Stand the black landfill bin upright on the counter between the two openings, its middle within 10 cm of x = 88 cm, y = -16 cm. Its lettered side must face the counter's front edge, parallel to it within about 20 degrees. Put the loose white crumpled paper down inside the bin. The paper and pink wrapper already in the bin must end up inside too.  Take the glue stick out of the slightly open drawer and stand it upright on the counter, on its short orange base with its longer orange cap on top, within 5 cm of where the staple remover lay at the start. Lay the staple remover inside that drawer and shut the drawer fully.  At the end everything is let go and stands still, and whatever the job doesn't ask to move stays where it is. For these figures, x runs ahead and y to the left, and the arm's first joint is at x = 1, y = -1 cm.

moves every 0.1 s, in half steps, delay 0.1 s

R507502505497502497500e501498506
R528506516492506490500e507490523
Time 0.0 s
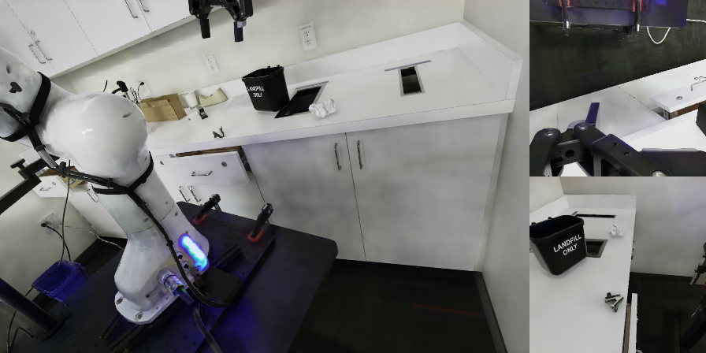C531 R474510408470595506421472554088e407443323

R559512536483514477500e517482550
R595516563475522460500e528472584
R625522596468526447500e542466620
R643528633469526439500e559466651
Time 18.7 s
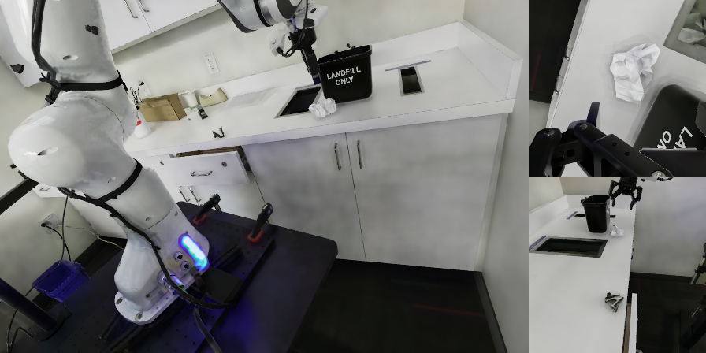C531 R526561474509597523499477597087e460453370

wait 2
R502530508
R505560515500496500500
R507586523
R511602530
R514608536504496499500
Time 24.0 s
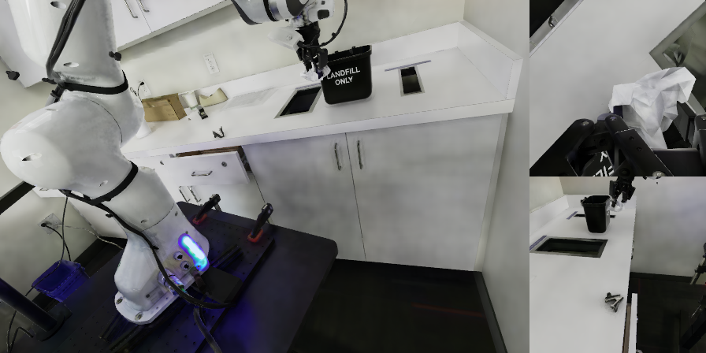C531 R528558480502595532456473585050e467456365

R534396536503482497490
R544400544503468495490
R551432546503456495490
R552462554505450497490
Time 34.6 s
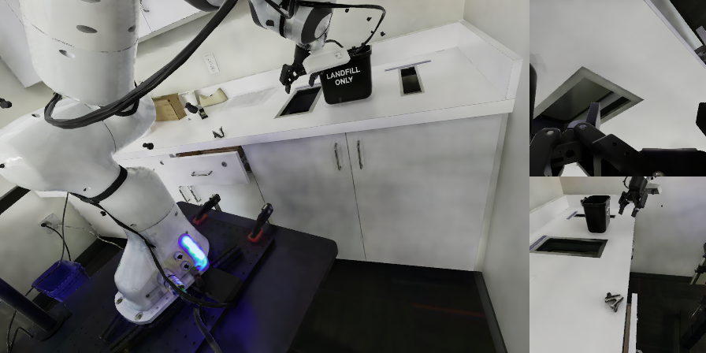C531 R503571473464581547413489452088e485475339

R276572446540450487500e499524429
R276546446543454489500e498524431
R288522445543460489500e496522433
R307504447541466491500e495520438
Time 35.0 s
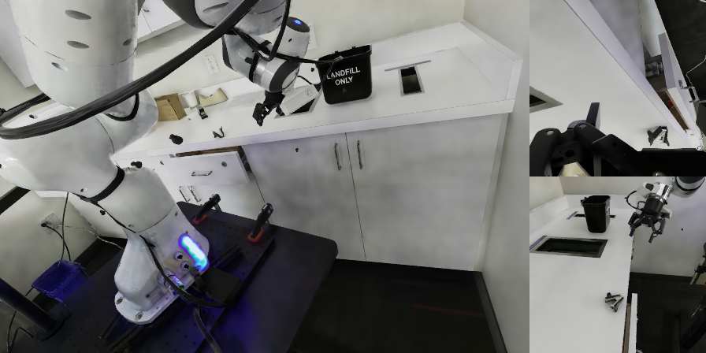C531 R471582466455574550428503431088e485478332

R333488454537472492500e494520444
R367480463533478493500e494516452
R409476475525486495500e494514460
R448476485518492496500e493508469
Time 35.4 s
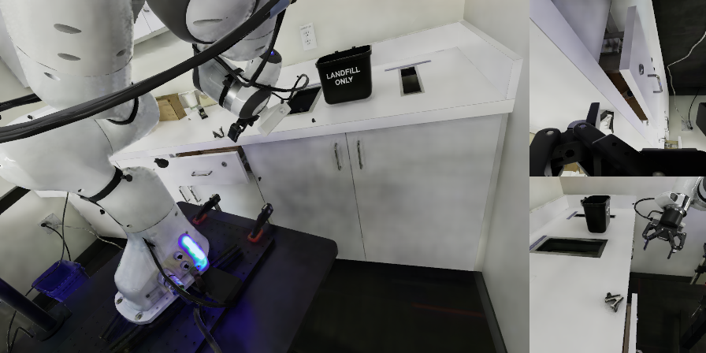C531 R450583460450568553438514423088e485480328

R474478491514496497500
R485480497512500497500
R489480498510500498500
R487482499508500498500
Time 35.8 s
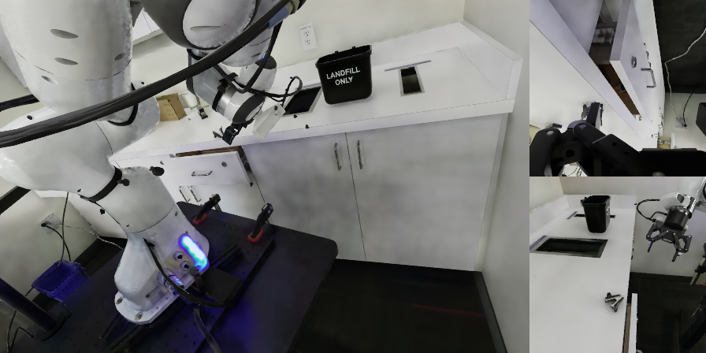C531 R448582459449567554439517422088e485481326

R487482499508500498500
R489484498506500499500
R491486498
R496490499
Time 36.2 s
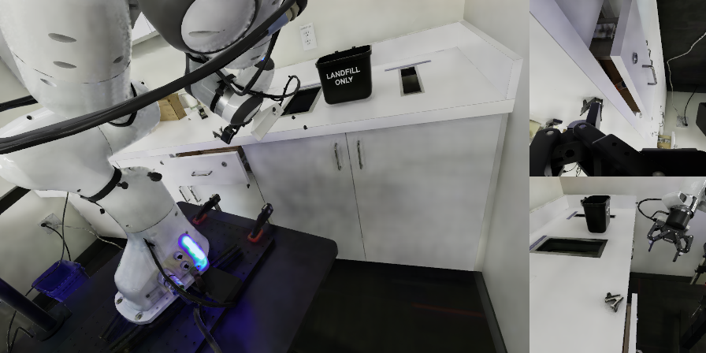C531 R446581459449565556439519423088e485481325

R498494500
hold
hold
hold
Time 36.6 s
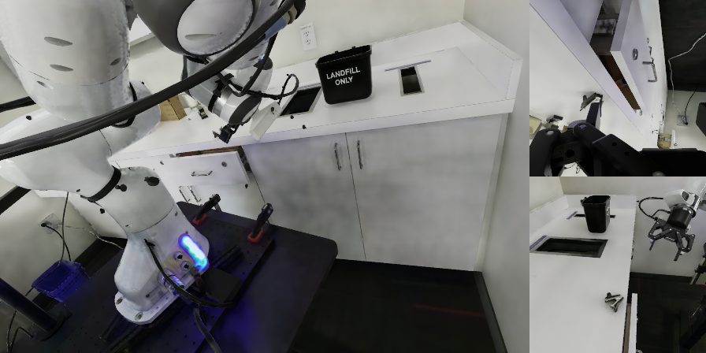C531 R446580459449565557439520423088e485482324

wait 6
R497532503
R491562504
R487590507
R488578509
R488580511
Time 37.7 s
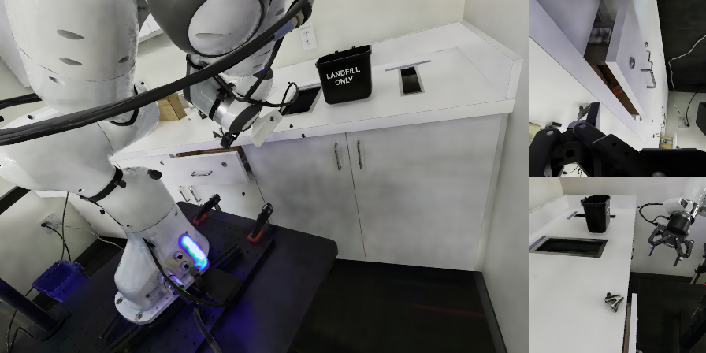C531 R444589458450566556438518424088e488484329

R488584513
R486596511
R488578511
R484580514
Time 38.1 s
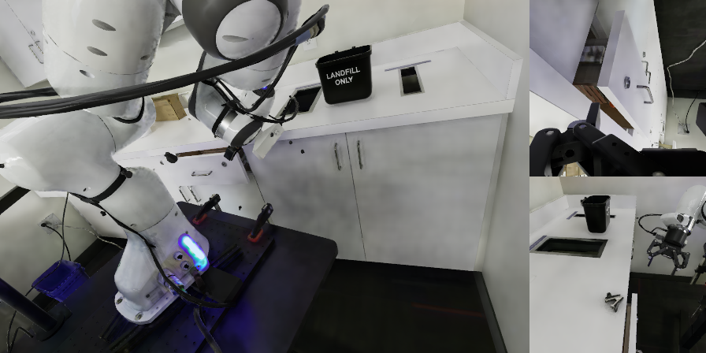C531 R443600459450566556438518423088e492489338

R484586514
R482598512
R482582510
R480586510
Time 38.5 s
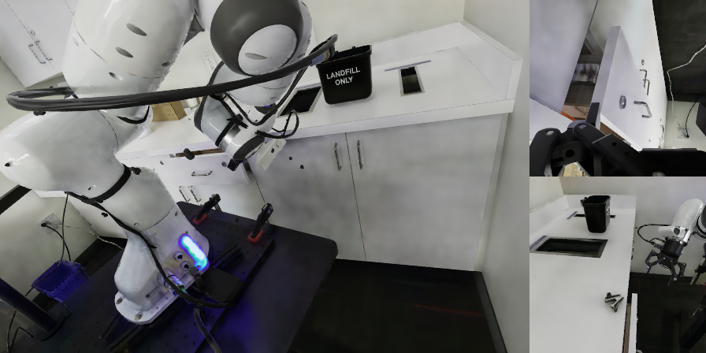C531 R442611460450566556438518423088e496496345

R480590510
R480602510
R479584509
R478588513
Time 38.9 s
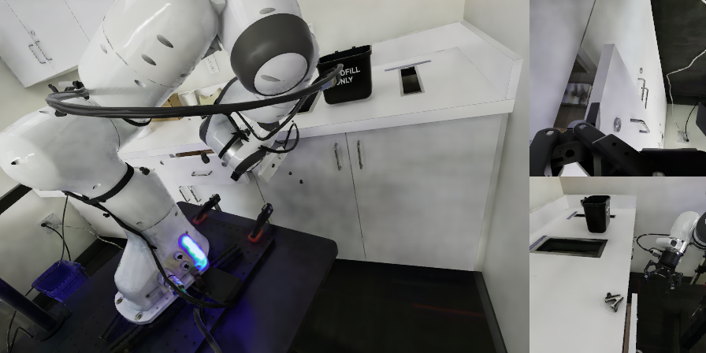C531 R440622461450566556438518423088e498505350

R477594515
R477606515
R478588513
R482582532
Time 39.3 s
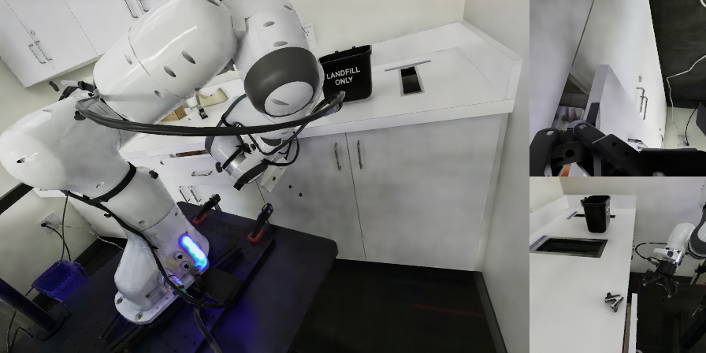C531 R438633463450566556438518423088e499515355

R489574552
R493564553
R492556567
R492546577
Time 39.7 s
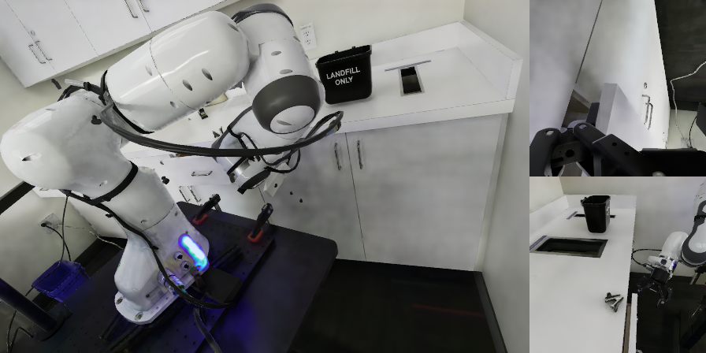C531 R439640470451566557438520424088e498523361

R490534559
R481522545
R471512529
R462506522495498505500
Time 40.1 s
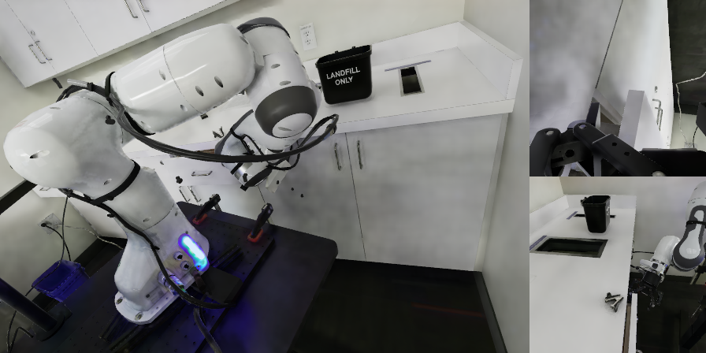C531 R439641479451565558439523424088e497527368

R453504520495500505500
R443508520495500503500
R437512520
R439514501493498504500
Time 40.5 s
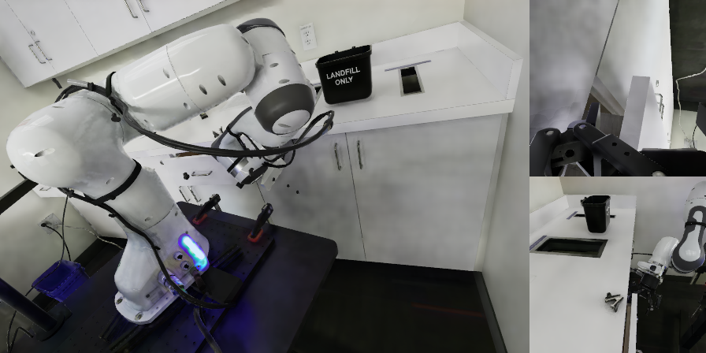C531 R433640483450564558439522424088e496527372

R447516483491496504500
R459512452485492507500
R467508423479490509500
R468502396471484508500
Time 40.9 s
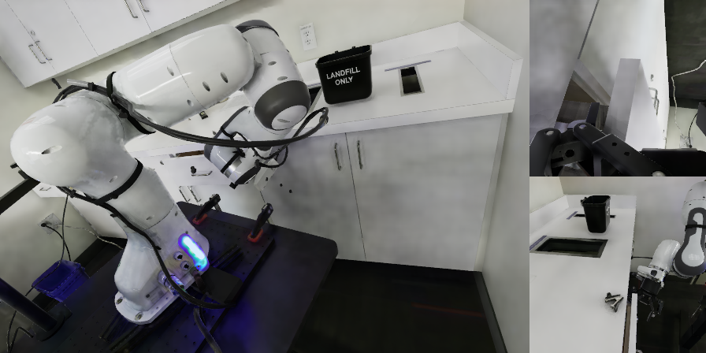C531 R426640483448565556441519422088e495525376

R465494375463480510500
R460490359459476511500
R455486348457474509500
R454482344457474509500
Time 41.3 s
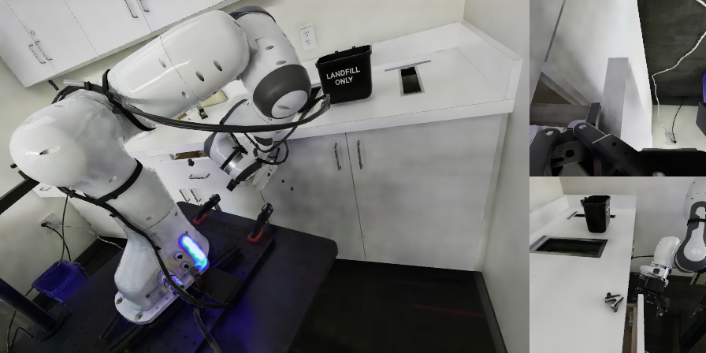C531 R424639473441568544446507416088e495518375

R455480346457474509500
R455478346457476511500
R455476346459476511500
R456476350459476511500
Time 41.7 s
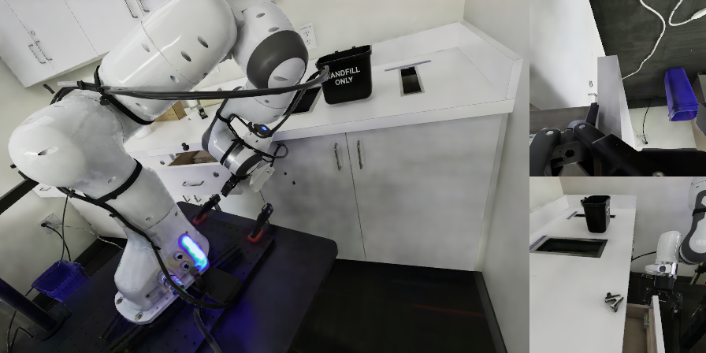C531 R419636458435572526455491411088e495508373

R454476350461478510500
R454474352461480510500
R460478371467484509500
R462480379471488508500
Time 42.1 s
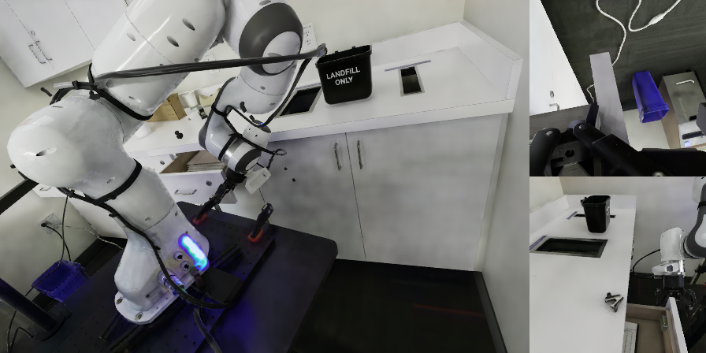C531 R415634444431572510463477410088e494501372

R463484383475492507500
R472488406481494506500
R478488425485496507500
R506478460487496507500
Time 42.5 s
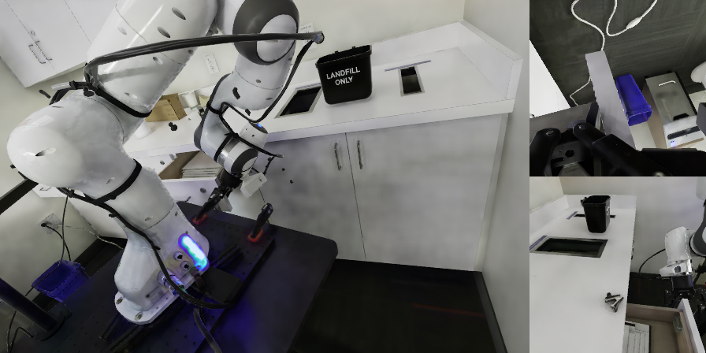C531 R412633435430571504465471411088e493497371

R530468489489498504500
R532470497491498504500
R549434498494498501500
R555400490
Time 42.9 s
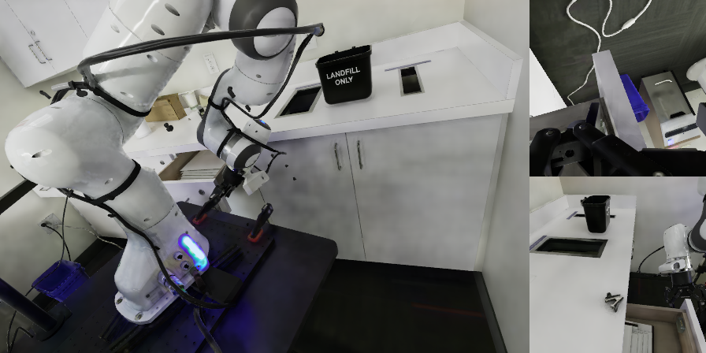C531 R416630436430571503466470411088e493492366

R548374512498504490500
R537364531502508479500
R514366546504508469500
R498374556502508461500
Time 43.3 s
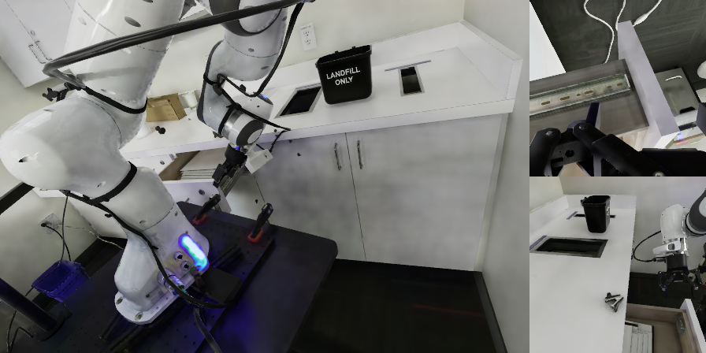C531 R424610446434575510460476412088e488480360

R496384566503512456500
R501390569504514454500
R509396572506514454500
R515400572506516452500
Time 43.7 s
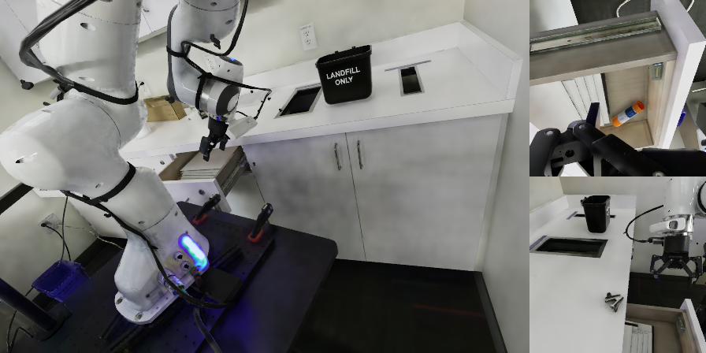C531 R421591461450585518452490413088e474463362

R521436542503512465500
R526472515499510476500
R528496498497508486500
R525504493497506495500
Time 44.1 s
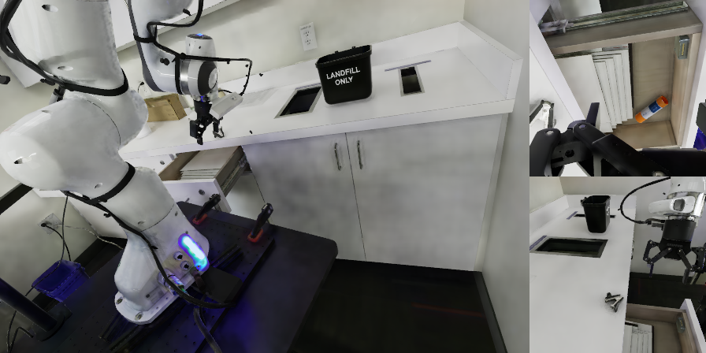C531 R421582467464591521448500414088e462452364

R517504492498506498500
R513502493
R509502494
R505502495
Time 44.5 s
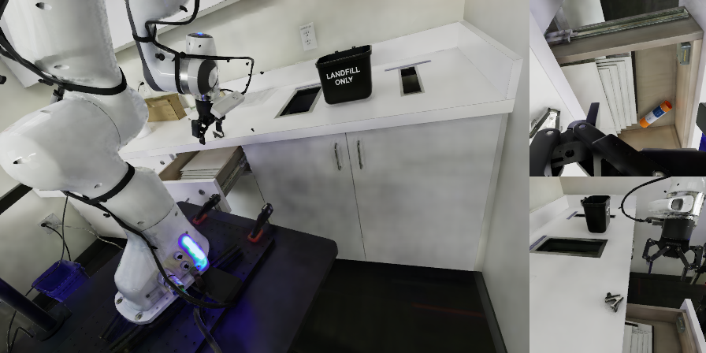C531 R424582467465591522445499416088e460451364

hold
hold
hold
hold
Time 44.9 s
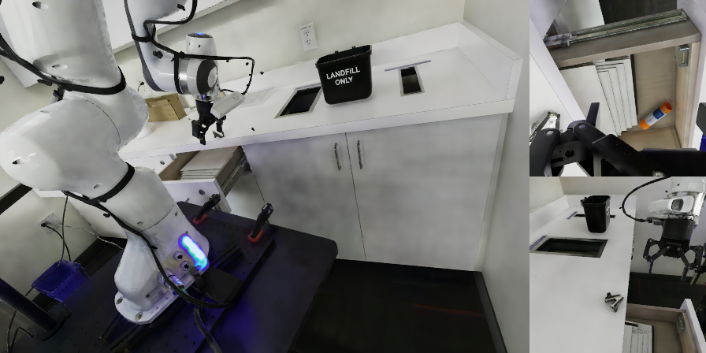C531 R424583466466591521446499416088e459451364

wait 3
R495498505e506504501
R487490515498500502500e511508506
R473480528495498505500e521514512
R459468546491498506500e531524520
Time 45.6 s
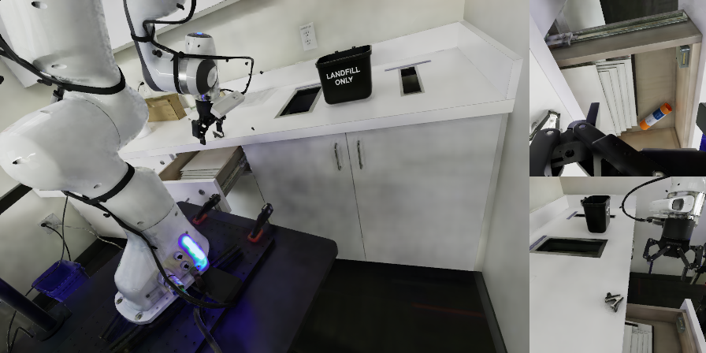C531 R423582467466591521446500416088e459451365

R446458563487498507500e542536532
R442452574483500506500e552546544
R446452581480502502500e561558555
R456458583477508499500e563568564
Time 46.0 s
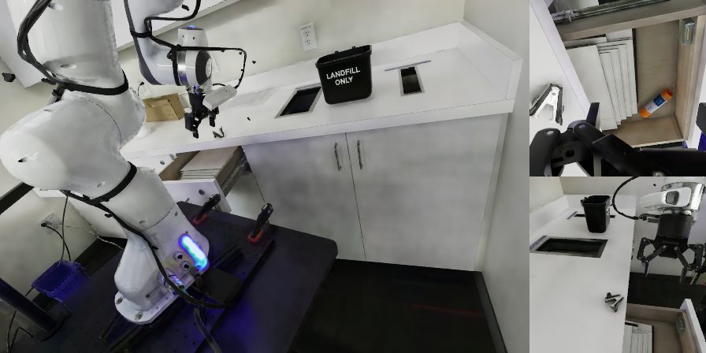C531 R415575476465592516447495415088e462454369

R471468586474514493500e565578576
R488480586473520489500e562588587
R503494589474528483500e555596597
R517510590475534479500e546600603
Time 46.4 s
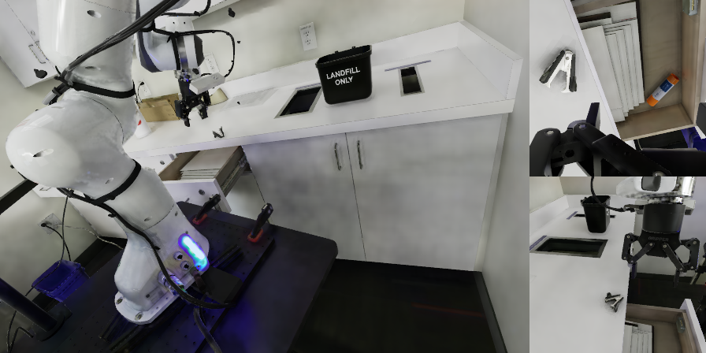C531 R410568487472596509442491419088e467461377

R529524590477540476500e537602605
R537536586478544474500e525602605
R544546581480544474500e515600601
R546552574482544473500e508594594
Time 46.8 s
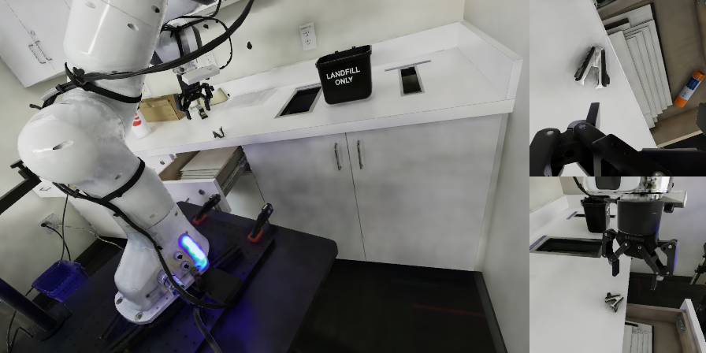C531 R413567498486599505427493431088e470470388

R546554564485542477500e501586584
R541554550488536480500e497574570
R537548537488528484500e497560554
R529544522491520488500e496544540
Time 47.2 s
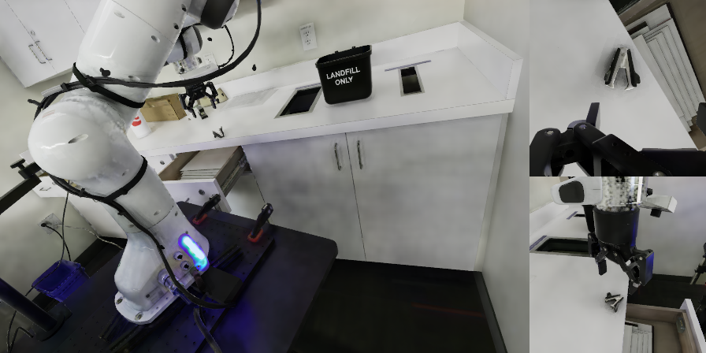C531 R416570505495600503418497443088e470477396

R526538515492514490500
R524536509494510491500
R524536507494510491500
R524536505494508491500
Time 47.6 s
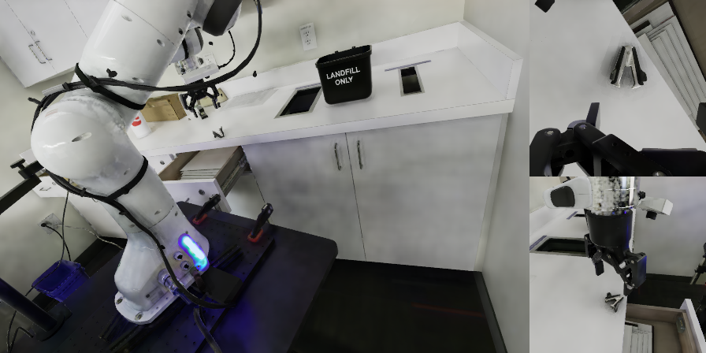C531 R417570507495600502416497445088e470480399

R524536505494508491500
R515532505494506493500
R507522505497504497500
R503510503
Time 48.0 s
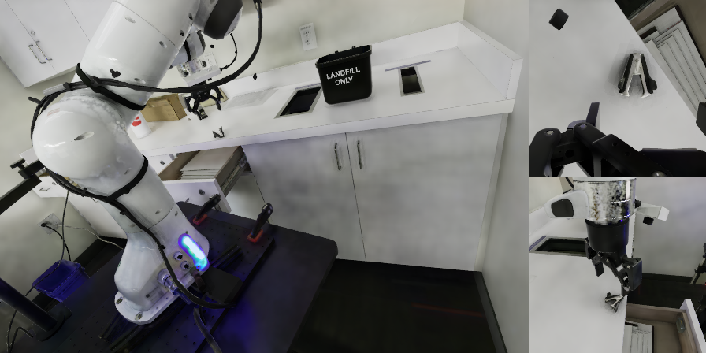C531 R419575507499600500415499448088e469482400

hold
R504496499
R502494498
R501494496
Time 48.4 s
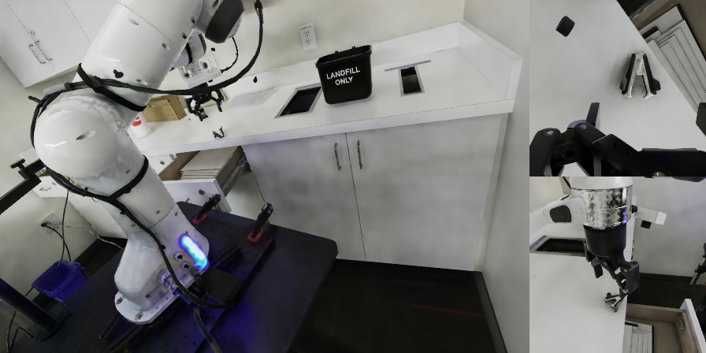C531 R420575508499600500414499449088e469483401

R501496496
R501496496
R501496496
R501496496
R501496496
R501496496
R501498496
R503498495
R503498495
R503500495
R501500496
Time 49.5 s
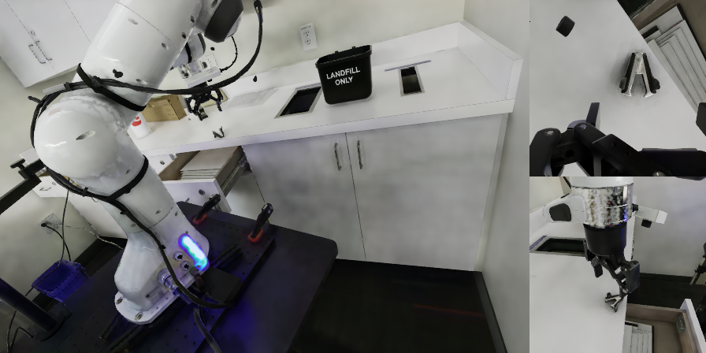C531 R420575508499600500414499448088e469482401

hold
hold
hold
hold
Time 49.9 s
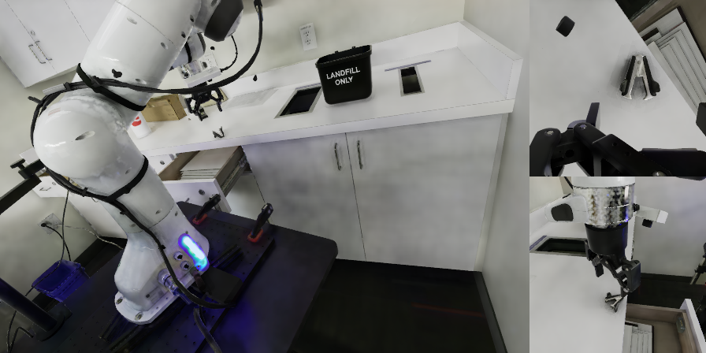C531 R420575507500600500414500448088e470482401

R498530502500500500493
R498560500500500500493
R498564502500500502495
R493584508500500502493
R488594513503500503492
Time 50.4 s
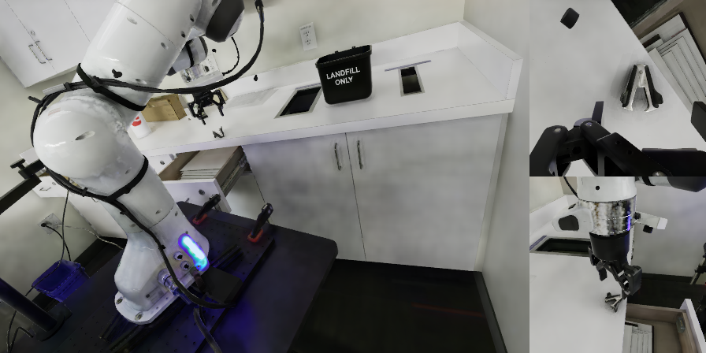C531 R421581505501600498415500448079e470484401

R483580516503502503494
R481572516503502503493
R481560518503502503493
R484544520503502503494
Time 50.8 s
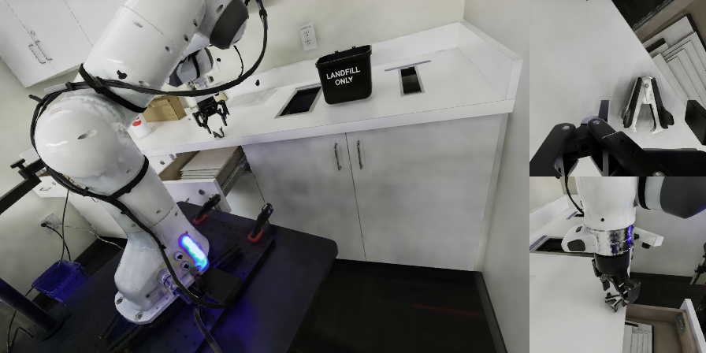C531 R421590504501600498415499448066e471487403

R484532520
R484524520505502503460
R484520522505502503460
R486520521505502503460
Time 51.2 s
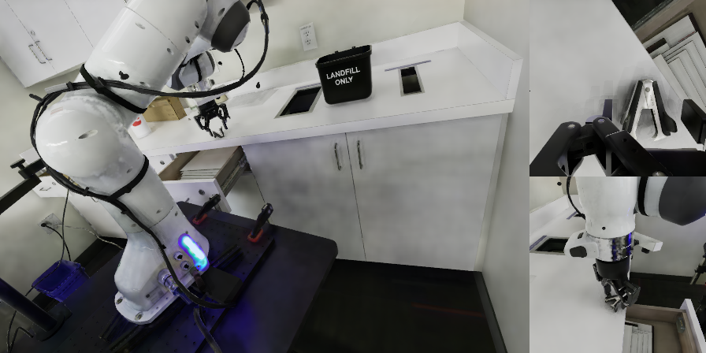C531 R421592505500600499415499448058e471488403

R487518517502502502460
R490514512500502502460
R495510507500500502460
R498508502498500500469
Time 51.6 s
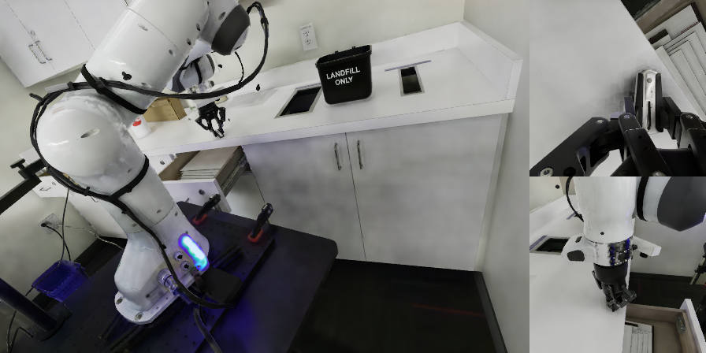C531 R419593507499600500414499448026e470490405

R502506500498500500474
R502506498498500500474
R501506496498500500474
R501506496
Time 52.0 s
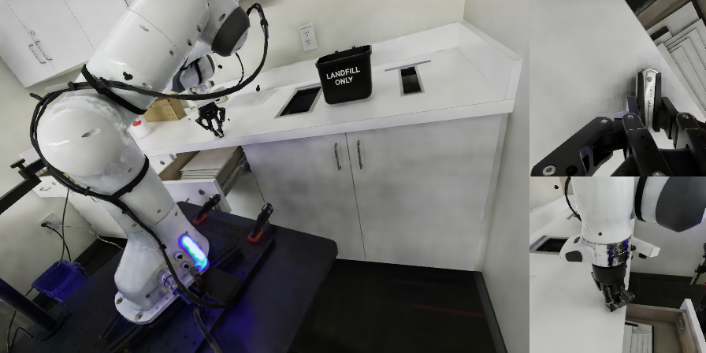C531 R419593508499600500414499449026e470490405

R501506496
R501506496
R501506496
R501486496
R501464496
R501444496
R501424494
R502428489
R505442485
R510458479
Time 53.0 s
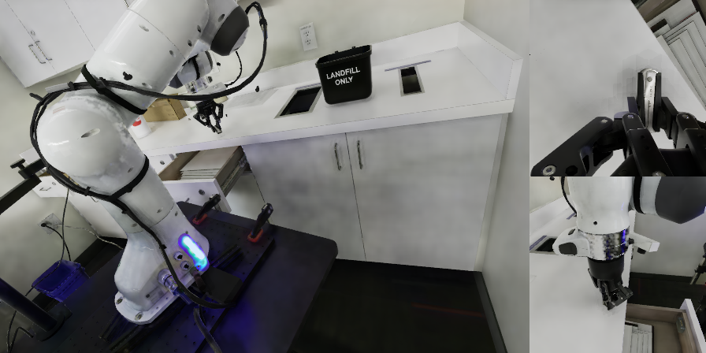C531 R418588510499600502414500449026e470489405

R510466478
R510468478
R508468478
R508470482
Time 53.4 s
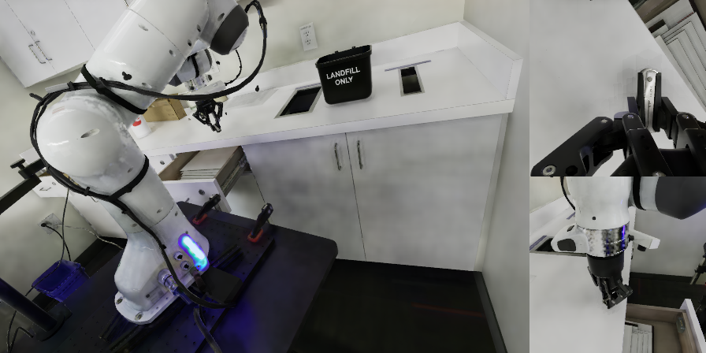C531 R419586509498600500414498449026e470488404

R507478484
R504488489
R500498492
R499504496
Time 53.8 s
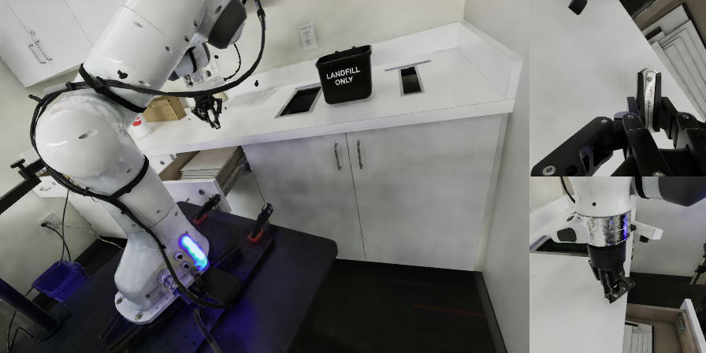C531 R420583507499600499414499449026e470486403

R498506498
R500504502
R501504504
R501502506
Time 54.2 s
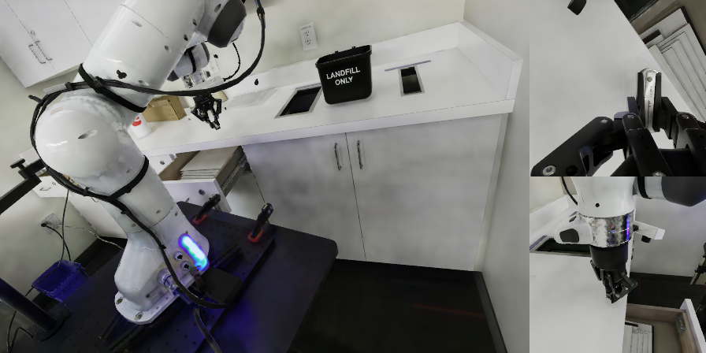C531 R420583506500600499414499448026e470485402

R499502504
R499502504
R497502505
R497502505
R497502505
R478504482502510502490
R459504460502522502490
R444504440502530500490
R439500425502534500490
R440496419502536498490
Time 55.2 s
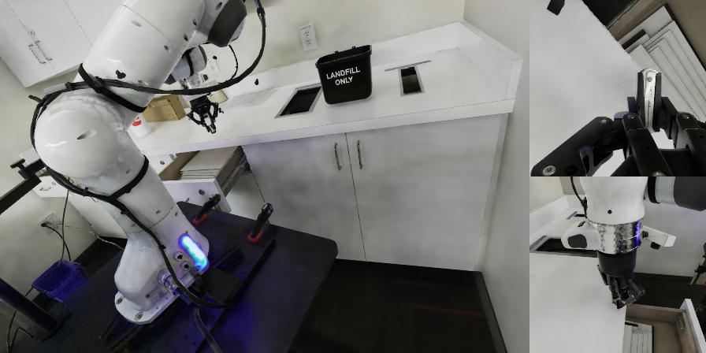C531 R412585501497600498409497458026e470484401

R446492420503536495490
R448492417503538495490
R448494417503538495490
R448494419503538495490
